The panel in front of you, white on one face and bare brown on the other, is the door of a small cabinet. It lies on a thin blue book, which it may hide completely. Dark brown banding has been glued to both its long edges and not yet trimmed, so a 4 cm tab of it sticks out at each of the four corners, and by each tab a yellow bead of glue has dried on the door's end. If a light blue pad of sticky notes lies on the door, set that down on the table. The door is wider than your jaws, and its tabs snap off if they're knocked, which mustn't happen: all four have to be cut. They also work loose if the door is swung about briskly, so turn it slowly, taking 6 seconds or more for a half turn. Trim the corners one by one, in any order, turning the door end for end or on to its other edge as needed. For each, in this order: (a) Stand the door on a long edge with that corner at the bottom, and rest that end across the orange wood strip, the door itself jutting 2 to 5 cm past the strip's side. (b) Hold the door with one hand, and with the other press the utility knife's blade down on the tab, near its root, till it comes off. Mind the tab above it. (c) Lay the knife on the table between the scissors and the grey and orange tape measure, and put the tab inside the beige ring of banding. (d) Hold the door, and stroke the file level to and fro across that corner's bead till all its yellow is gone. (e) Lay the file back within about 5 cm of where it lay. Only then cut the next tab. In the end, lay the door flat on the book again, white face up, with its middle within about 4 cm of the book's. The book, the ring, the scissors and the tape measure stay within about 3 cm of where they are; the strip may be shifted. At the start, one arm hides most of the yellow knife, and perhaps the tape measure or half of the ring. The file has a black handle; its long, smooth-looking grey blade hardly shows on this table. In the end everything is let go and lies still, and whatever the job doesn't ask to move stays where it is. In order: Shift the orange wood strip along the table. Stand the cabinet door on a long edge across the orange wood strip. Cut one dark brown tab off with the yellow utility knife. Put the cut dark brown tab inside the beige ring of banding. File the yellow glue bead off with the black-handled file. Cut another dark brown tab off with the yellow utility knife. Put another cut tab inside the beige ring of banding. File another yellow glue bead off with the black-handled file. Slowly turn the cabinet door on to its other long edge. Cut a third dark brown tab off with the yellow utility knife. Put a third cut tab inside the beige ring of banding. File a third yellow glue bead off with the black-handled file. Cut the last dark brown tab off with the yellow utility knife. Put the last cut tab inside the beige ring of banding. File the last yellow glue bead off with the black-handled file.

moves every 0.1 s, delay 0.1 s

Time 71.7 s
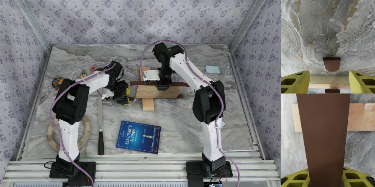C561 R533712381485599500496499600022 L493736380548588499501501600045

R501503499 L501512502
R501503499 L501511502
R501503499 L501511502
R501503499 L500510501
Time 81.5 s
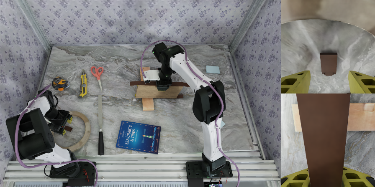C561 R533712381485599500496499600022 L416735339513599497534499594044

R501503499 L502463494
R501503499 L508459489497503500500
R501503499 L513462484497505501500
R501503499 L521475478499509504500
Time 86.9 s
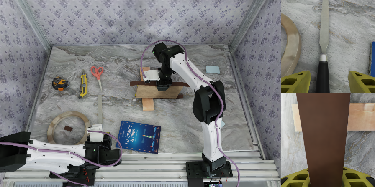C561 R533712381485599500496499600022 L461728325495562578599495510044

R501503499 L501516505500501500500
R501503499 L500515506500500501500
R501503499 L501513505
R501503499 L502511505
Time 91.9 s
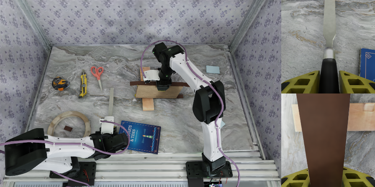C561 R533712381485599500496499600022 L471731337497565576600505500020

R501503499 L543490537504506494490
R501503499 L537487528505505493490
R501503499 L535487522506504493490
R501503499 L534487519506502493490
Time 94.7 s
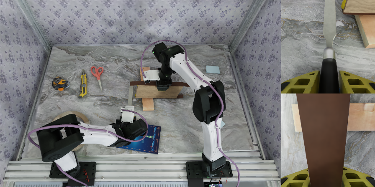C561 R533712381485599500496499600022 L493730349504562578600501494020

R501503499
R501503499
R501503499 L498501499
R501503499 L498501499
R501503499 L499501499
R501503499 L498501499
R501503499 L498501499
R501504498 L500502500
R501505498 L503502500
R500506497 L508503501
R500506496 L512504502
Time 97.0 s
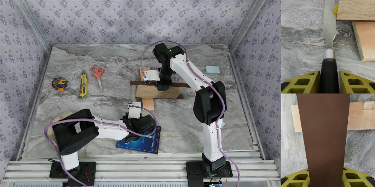C561 R533712380485599501498498600022 L498732356496561579600508499020

R499508496498496498490 L516499516498505493490
R499508496498496498490 L509501512498505493490
R499508496498496498490 L505502500499505494490
R499508496498496498490 L502504489499505494490
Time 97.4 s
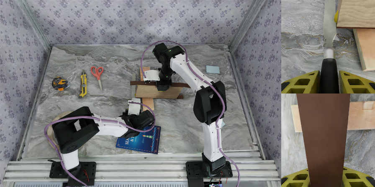C561 R533712380485599501498498600022 L498733359498561579600506498020

R499508496498496498490 L504503477498504495490
R499508496498496498490 L508498470498503495490
R499508496498496498490 L519494475499502494490
R499508496498496498490 L519495483499500496490
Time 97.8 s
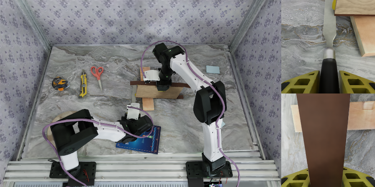C561 R533712380485599501498498600022 L499734353502562578600504494020

R499508496498496498490 L515494496499498498490
R499508496498496498490 L515493506500497499490
R499508496498496498490 L512494513501497499490
R499508496498496498490 L511494518501497498490
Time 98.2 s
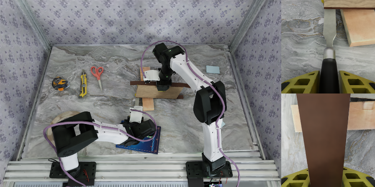C561 R533712380485599501498498600022 L502734350503564577600504492020

R499508496498496498490 L508494521501498497490
R499508496498496498490 L508494524501499497490
R499508496498496498490 L508494526502499497490
R499508496498496498490 L509493526502499497490
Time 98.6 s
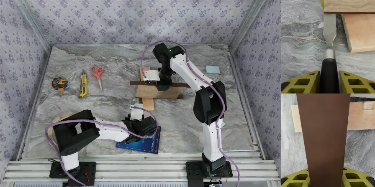C561 R533712380485599501498498600022 L501734354502564577600505494020

R499508496498496498490 L507493524502500497490
R499508496498496498490 L503493522502500496490
R499508496498496498490 L498493513502500496490
R499508496498496498490 L493494504502500496490
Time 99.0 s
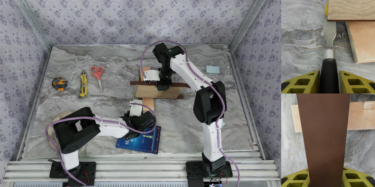C561 R533712380485599501498498600022 L500734358501564577600505494020

R499508496498496498490 L493495489502500496490
R499508496498496498490 L494494477501500497490
R499508496498496498490 L505492477502500496490
R499508496498496498490 L513492478501499496490
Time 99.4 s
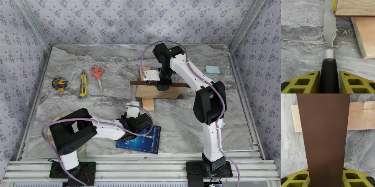C561 R533712380485599501498498600022 L499733353503563577600504493020

R499508496498496498490 L514494489501498498490
R499508496498496498490 L516493499501496499490
R499508496498496498490 L513493510501496499490
R499508496498496498490 L512493515501497498490
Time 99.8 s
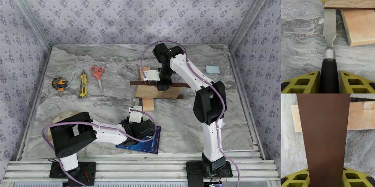C561 R533712380485599501498498600022 L502733350503564577600504492020

R499508496498496498490 L508493519502498498490
R499508496498496498490 L509492522502498498490
R499508496498496498490 L509492526502498497490
R499508496498496498490 L509492527502499497490
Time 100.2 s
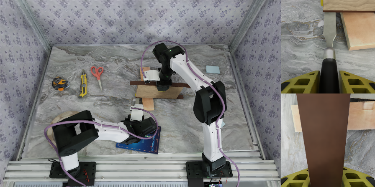C561 R533712380485599501498498600022 L502733353502564577600504494020

R499508496498496498490 L507492526502499497490
R499508496498496498490 L506492526503500496490
R499508496498496498490 L498493521503500496490
R499508496498496498490 L490493517503500496490
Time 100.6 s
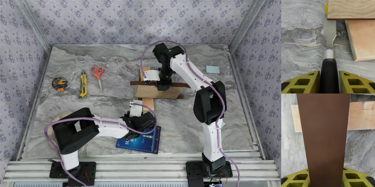C561 R533712380485599501498498600022 L501733357501565576600505494020

R499508496498496498490 L478492514503500495490
R499508496498496498490 L469491510502500496490
R499507497498496498490 L466485513501501496490
R499506497498496498490 L471482516501503495490
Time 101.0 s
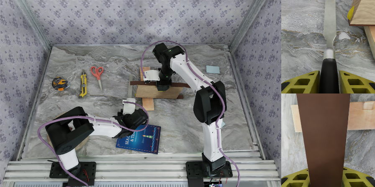C561 R533712380485599501498498600022 L489732360498563578600506497020

R499506498498496498490 L480483515500504495490
R500506498498496498490 L489485517500505496490
R500505498498496498490 L497487519499506496490
R500505499498496498490 L499488519499505496490
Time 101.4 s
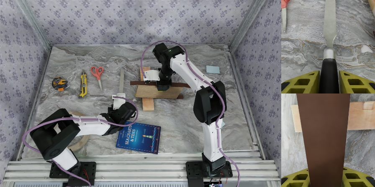C561 R533712380485599501498498600022 L480728365498562578600505499020

R500505499498496498490 L501487519499505496490
R500505499498496498490 L506485517500505495490
R500504499498496498490 L510484515501505494490
R500504499498496498490 L511483515501505494490
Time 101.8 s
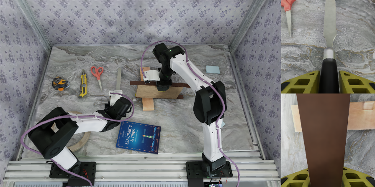C561 R533712380485599501498498600022 L477729368497564577600507498020

R500504499498496498490 L511482516502504494490
R500504500498496498490 L511482517502504494490
R500503500498496498490 L510482517502504494490
R500503500499496499490 L510483517501504494490
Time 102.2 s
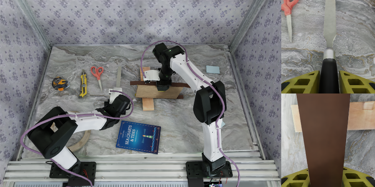C561 R533712380486599501498499600022 L477727371498564577600507497020

R501503500499496499490 L510484515501504494490
R501503500499496499490 L511486512501504494490
R500503500499496499490 L511488508501504494490
R500503500499497499490 L511489507501503494490
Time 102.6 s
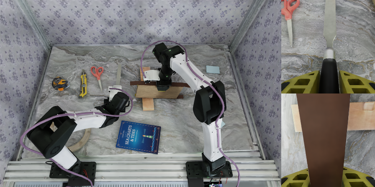C561 R533712381486599501496499600022 L477726373498563577600506497020

R501503500 L511489508501503494490
R501503499 L511489508501503494490
R501503499 L510489507501503495490
R500503499 L507492505501502496490
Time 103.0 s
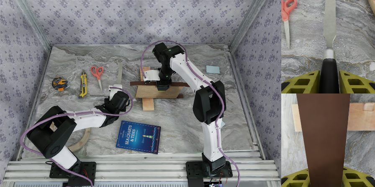C561 R533712381486599501496499600022 L478725374501563577600504496020

R501503499 L504495502
R501503499 L502497501
R501503499 L501498501
R501503499 L500498501
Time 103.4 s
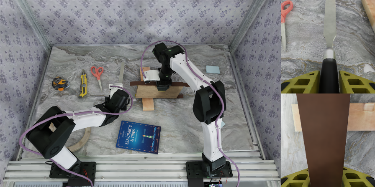C561 R533712381486599501496499600022 L479724374504563577600501494020

R501503499 L500498501
R501503499
R501503499
R501503499
R501503499
R500504499 L503502495
R500505498 L507504490
R500505497 L514512480
R500506497 L518521471
R499506497 L515525470
R499507496 L510532467499495502490
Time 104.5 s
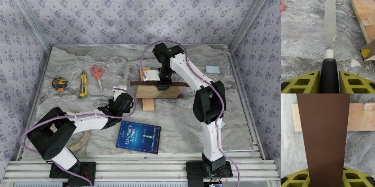C561 R533712381486599501496499600022 L486723370509562578599499490020

R499508495 L506536467498494504490
R499508495 L505533465498494504490
R499508496 L503528466498494505490
R499508496 L499523468499493505490
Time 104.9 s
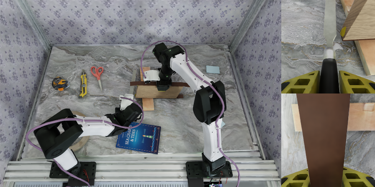C561 R533712381485599501496498600022 L495727360512561578599495488020

R499508496 L496524468498493507490
R499508496 L499523471498494508490
R499508496 L505522473497496508490
R499508496 L513520480496497507490
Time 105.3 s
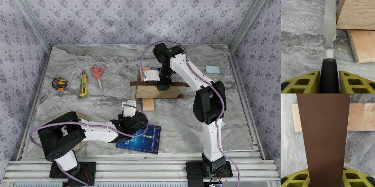C561 R533712381485599501496498600022 L497728354507559580600496495020

R499508496 L520519484495499507490
R499508496 L523518488495502506490
R499508496 L525517491495504504490
R499508496 L522517495494506502490
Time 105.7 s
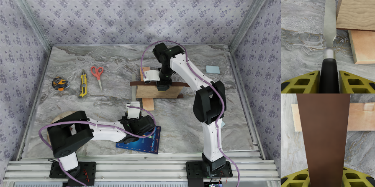C561 R533712381485599501496498600022 L499728355498558582600502502020

R499508496 L521517498494507501490
R498508496 L520517502494507500490
R498508496 L519517506494508500490
R498508496499498498490 L518517508494508500490
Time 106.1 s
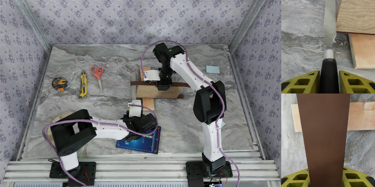C561 R533712381486599501497499600022 L500728357496558582600502503020

R498508496499498499490 L517517508494509500490
R498508495499497499490 L514517507494508500490
R498508495499497499490 L511518505494508500490
R498508495499497499490 L504520499495508500490
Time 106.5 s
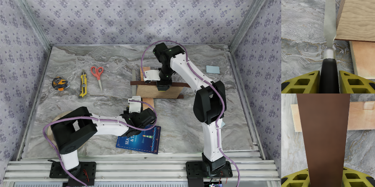C561 R533712381486599501497499600022 L500727362497559581600502502020

R498508496499497499490 L497522493495508500490
R498508496499497499490 L496523478495507500490
R497508496499497499490 L495523465494507501490
R498508496499497499490 L500520459494506502490
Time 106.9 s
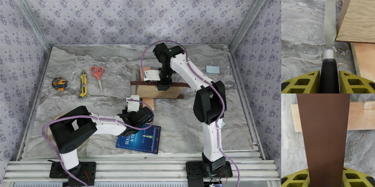C561 R533712381486599501497499600022 L499729362500559581600500500020

R498508496499497499490 L505517457495505502490
R497508496499498499490 L513515467495503502490
R497508496 L520513474495504502490
R497508496 L522512485495504502490
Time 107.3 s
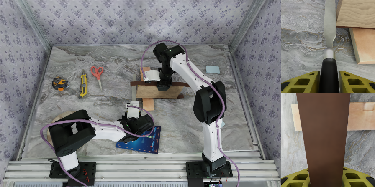C561 R533712381486599501496498600022 L499730355500559581600500499020

R497508496 L523512492495505502490
R497508496 L522512498496506501490
R497508496 L521512502496507499490
R497508496 L520511507496507498490
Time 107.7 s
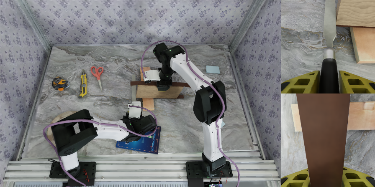C561 R533712381486599501497499600022 L499730355497559580600504501020

R497508496499498499490 L520510510496507498490
R497508496499498499490 L520510512497507498490
R497508496499497499490 L519510511497507498490
R497508496499497499490 L513511508497507498490
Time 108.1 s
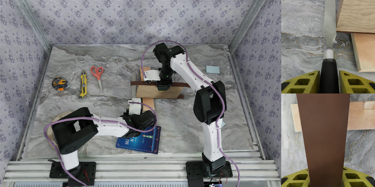C561 R534712381486599501497499600022 L499730360497561579600504501020

R497508496499497499490 L507511505497507498490
R497508496499497499490 L502511495498507498490
R497508496499497499490 L496512485498507499490
R497508496499497499490 L497512470497506499490
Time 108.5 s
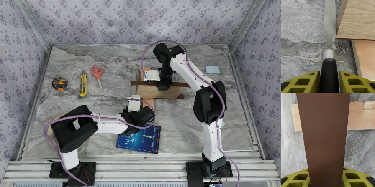C561 R534712381486599501497499600022 L499730362499561579600502500020

R497508496499498499490 L498511460497505501490
R497508496 L506510462498503502490
R497508496 L512510466498503502490
R497508496 L518510477497503502490
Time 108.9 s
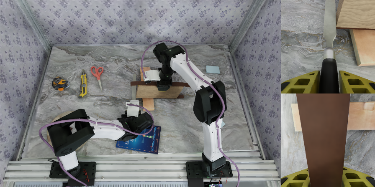C561 R534712381486599501496499600022 L499730355501560580600501498020

R497508496 L524509485496504501490
R497508496 L523509494496504501490
R497508496 L522509499497505500490
R497508496 L521509503497506499490
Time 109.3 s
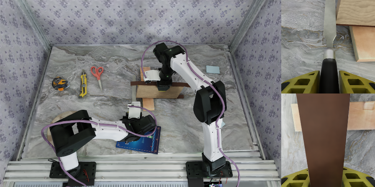C561 R534712380486599501497499600022 L499730354497560580600504501020

R497508496 L521509508497506498490
R497508496 L520509511497507498490
R497508496499497499490 L520509512497507498490
R497508496499497499490 L517509511498507498490
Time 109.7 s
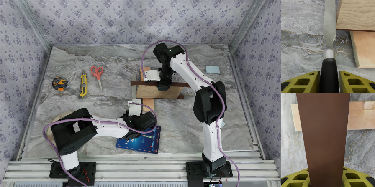C561 R534712380486599501497499600022 L499729358497561579600503501020

R497507496499497499490 L514510511498507498490
R497508496499497499490 L504510506498507498490
R497508496499498499490 L494511502498506499490
R497508496499498499490 L481512497498506499490
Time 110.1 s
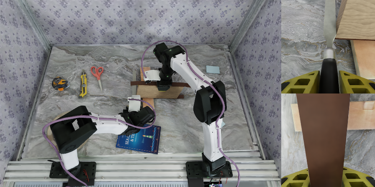C561 R534712381486599501497499600022 L499729363500561579600501499020

R497508496499498499490 L469510494498505501490
R497507496499498499490 L461503500498504502490
R497506497499498499490 L458497507499502502490
R497506497499498499490 L466498507499502502490
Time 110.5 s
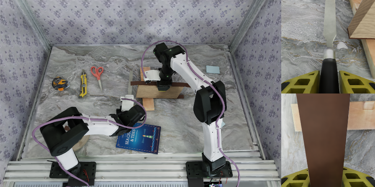C561 R534712381486599501497499600022 L489728364503561579600499497020

R497505497499498499490 L475499508498503503490
R498505498499498499490 L484503509497504504490
R498505498499498499490 L486504509497504504490
R498505498499498499490 L489503508497503504490
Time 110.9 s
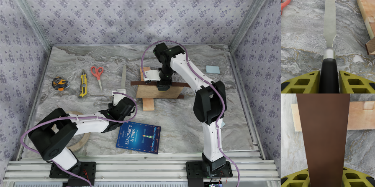C561 R534712381486599501497499600022 L483725369503561579600499497020

R498504498499498499490 L493501507498503502490
R498504499499498499490 L497500505499503501490
R498504499499498499490 L499499505
R498504499499498499490 L500498506
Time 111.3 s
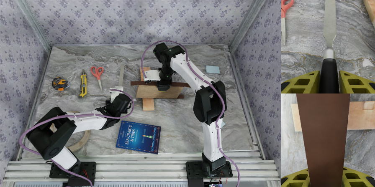C561 R534712381486599501497499600022 L480725371503563578600501496020

R498503499499498499490 L501497507
R498503499499498499490 L500497508
R498503500 L500498507
R498503500 L500500505
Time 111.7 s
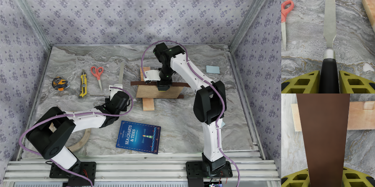C561 R534712381486599501497499600022 L479724374503562578600501495020

R498503500 L501502502
R498503499 L501503500
R498503499 L501504499
R498503499 L501504499
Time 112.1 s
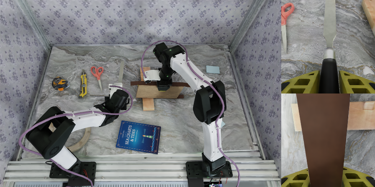C561 R534712381486599501496499600022 L479723375504562578600501494020

R498503499 L501504499
R498503499 L500503499
R498503499 L500503499
R498503499 L500503500
R498503499 L500503500
R498503499 L500503500
R498503499 L500503500
R498503499 L500503500
R498503499 L499503500
R498503499 L499503500
R498503499 L500503500
R498504499 L504505494
R498504498 L509507488
R498505498 L516512478
R497506497 L521519470
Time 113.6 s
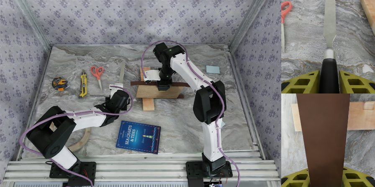C561 R534712381486599501496499600022 L482724373506563578600501492020

R497506497 L516521470
R497507496 L510521468500495501490
R497508495 L506518468501494501490
R497508495 L505513468501494502490
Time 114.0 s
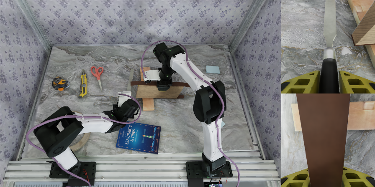C561 R534712381486599501496499600022 L491728365509563577599500488020

R497508495 L503512467501494503490
R497508496 L499511469500493504490
R497508496 L497511470500492505490
R497508496 L503509473499494504490
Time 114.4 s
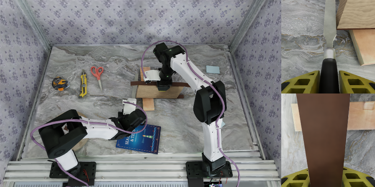C561 R534712381486599501496499600022 L496730356509562578600498490020

R497508496 L510506477500496504490
R497508496 L518503484499497503490
R497508496 L525502487
R497508496 L526501492
